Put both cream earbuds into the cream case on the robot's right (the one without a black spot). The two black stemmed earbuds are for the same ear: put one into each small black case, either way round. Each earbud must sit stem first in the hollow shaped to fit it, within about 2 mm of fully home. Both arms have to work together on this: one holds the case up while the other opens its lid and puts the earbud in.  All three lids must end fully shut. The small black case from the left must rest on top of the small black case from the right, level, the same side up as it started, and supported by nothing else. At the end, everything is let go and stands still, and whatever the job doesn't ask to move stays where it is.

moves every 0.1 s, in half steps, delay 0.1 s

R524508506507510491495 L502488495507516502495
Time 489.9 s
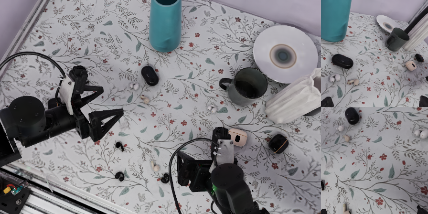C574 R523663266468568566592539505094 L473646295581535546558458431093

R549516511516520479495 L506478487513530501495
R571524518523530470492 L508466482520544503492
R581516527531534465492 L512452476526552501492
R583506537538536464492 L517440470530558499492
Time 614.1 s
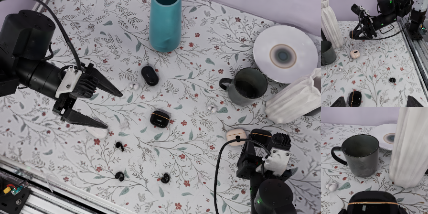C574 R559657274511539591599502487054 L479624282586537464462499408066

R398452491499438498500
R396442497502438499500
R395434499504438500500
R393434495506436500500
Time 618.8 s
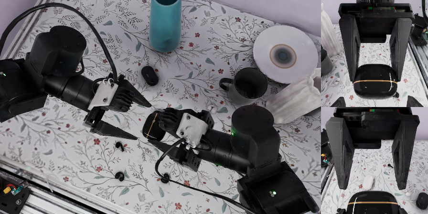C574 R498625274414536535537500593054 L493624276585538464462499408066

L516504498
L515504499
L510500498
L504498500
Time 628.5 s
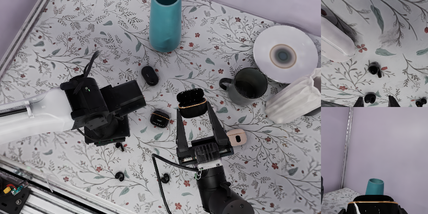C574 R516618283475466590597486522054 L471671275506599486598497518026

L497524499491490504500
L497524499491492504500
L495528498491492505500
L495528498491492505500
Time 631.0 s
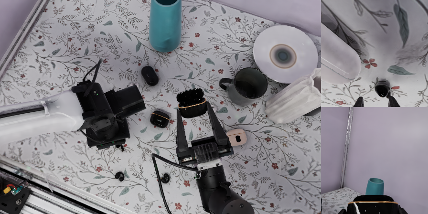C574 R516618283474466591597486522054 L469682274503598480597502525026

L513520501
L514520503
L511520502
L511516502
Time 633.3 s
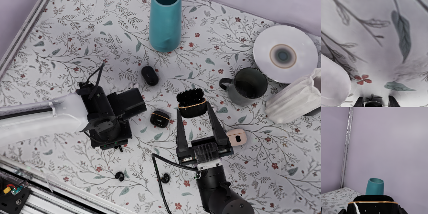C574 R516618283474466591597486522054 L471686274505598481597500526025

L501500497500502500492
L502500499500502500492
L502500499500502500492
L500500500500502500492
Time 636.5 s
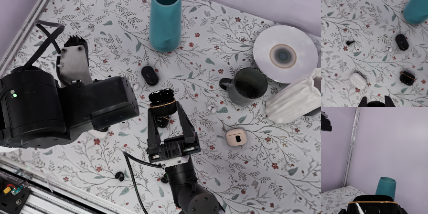C574 R501622286477463590597481517054 L467623294499584555599495510018

R435474510518516495500 L469408535540502504500
R433478508517516494500 L467408536541502506500
R433476510519518493500 L465398537543502505500
R422472515521520494500 L464390539547504506500
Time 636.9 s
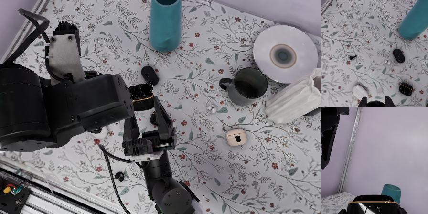C574 R489622289481458589597477510054 L466614297499575566600495507018

R437478509517516494500 L466408534541502506500
R436484505517516494500 L469428527532500505500
R434482508519518495500 L470440518524498502500
R428478512523518498500 L473444514522498500500
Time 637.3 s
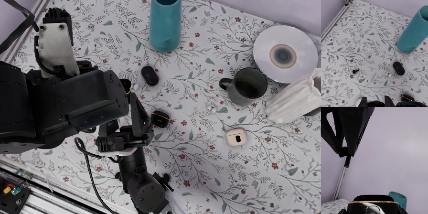C574 R479622290485453587597475503054 L465609300498568573600497505018

R432484507518514497500 L473450512519498499500
R441488501516514496500 L478468504517498500500
R454484502516512496500 L480480499515498501500
R459482505515512499500 L481488494513498501500
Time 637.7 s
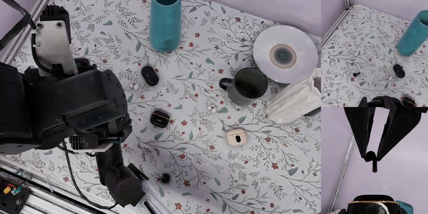C574 R469622292490444582597476495054 L465607300498567575600499504018

R471488502509508495500 L482484498514496497500
R479492501504506494500 L484480502515494494500
R485494499499504492500 L482478503516494492500
R489490498500504494500 L482478503516494492500
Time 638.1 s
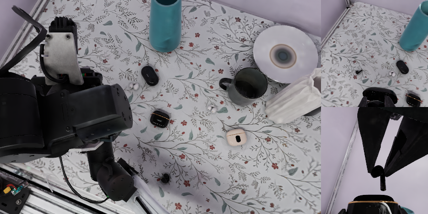C574 R466621293493440580597477491054 L465611298496567574600503502018

R489490498 L484480502514494492500
R487490499 L484478504515494490500
R489490498 L484480504514494491500
R490492497 L484478504514494492500
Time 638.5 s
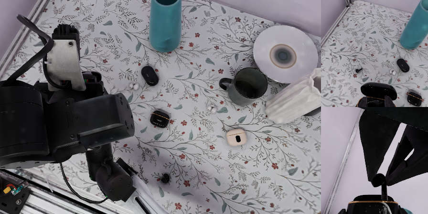C574 R465620293494440580596476490054 L465614296496567574600504502018

R496502500 L485472506515494490500
L484470508514494491500
L483470511514494492500
L483468511514494491500
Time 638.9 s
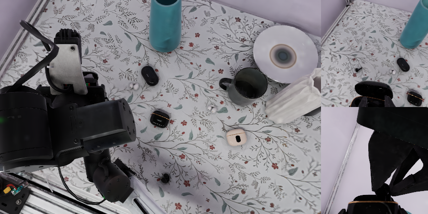C574 R464620292493440580596474490054 L466614296496567574600504502018

L483468511514494492500
L483468511514494492500
L482472509512494493500
L488478507509496495500
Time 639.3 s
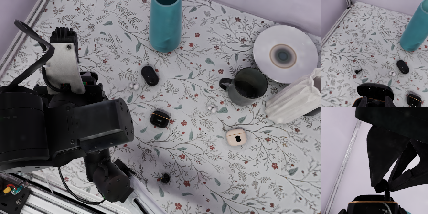C574 R464620292493440580596474490054 L465612296496565576600502503018

L493488505506498498500
L500498504
L503504503
L503506501
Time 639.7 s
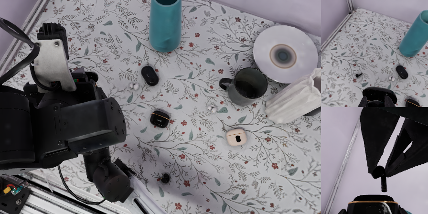C574 R464620292493440580596474490054 L463609297497562579600499505018

L503506501
L502506499
L502506499
L502506499
L502506499
L502506499
L502506499
L502512499
L504518499500502504500
L504516499
L506508498
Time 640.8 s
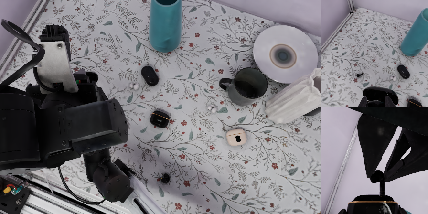C574 R464620292493440580596474490054 L463612297495562578600502505018

L506498498
L504498499
L503500497
L504504494
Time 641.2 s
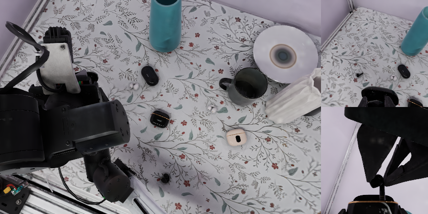C574 R464620292493440580596474490054 L463612297495562578600501505018

L503504492
L503504492
L503504492
L503504492
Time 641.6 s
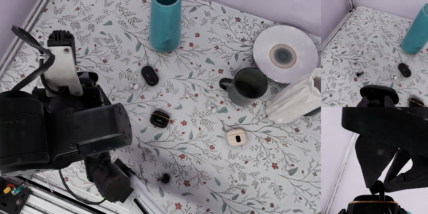C574 R464620292493440580596475490054 L464614297495562578600503504018

L503500492
L504498494
R500496500 L507494497
R500496500 L511494500
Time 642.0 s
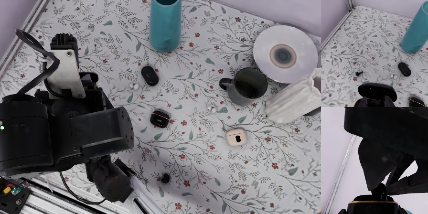C574 R464621292493441580596474490054 L464615296495562578600503504018

R500496500 L515492501
R499496498 L520490503
R499496498 L518490502
R499496498 L511492500
R499496498 L505496496
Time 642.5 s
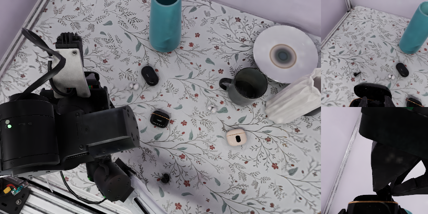C574 R464621293493441580596474489054 L466615297496562578600503504018

R497496499 L504500494
R497496499 L504502494
R499496498 L503504492
R499496498 L502506493
R499496498 L501506491
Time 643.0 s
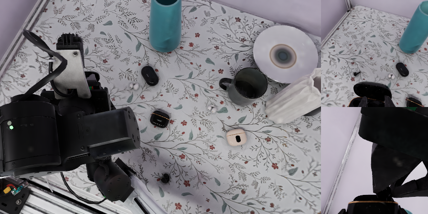C574 R464621293493441580596474489054 L466616296495562578600503504018

R499496498 L500502494
R499496498 L499496496
R499496498 L499496496
R499496498 L499496496
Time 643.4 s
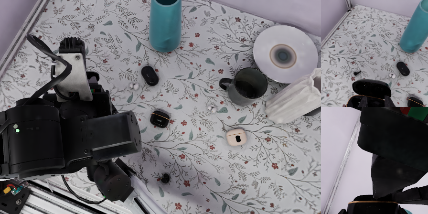C574 R464621293493441580596474489054 L467617296495562579600503504018

R499496498 L499496496
R499496498 L500496496
R499496498 L501496497
R499496498 L501496497
R499496498 L501496497
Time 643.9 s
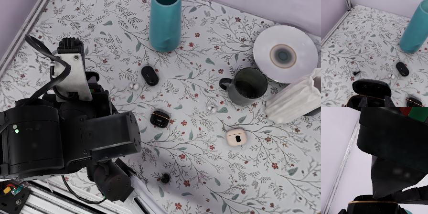C574 R464621293493441580596474489054 L467617296495561579600502504018

R499496498 L499496498
L499496498
hold
hold
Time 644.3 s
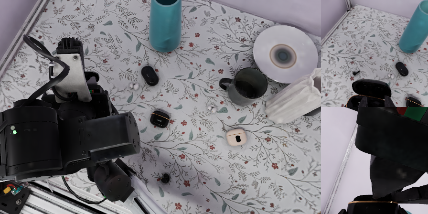C574 R464621293493440580596475489054 L467616295496561579600502504018

hold
hold
L500498500499500498514
L500500500500500500507
hold
